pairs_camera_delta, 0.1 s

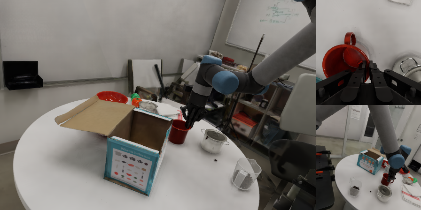R 137 86 930, -25 89 39, 94 13 31, 6. Camera 506, 22 -89 -40

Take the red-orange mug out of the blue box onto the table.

position x=-1 y=+0 z=+1 rotation rx=+0.4 ry=+0.1 rz=+0.0 grip=+16
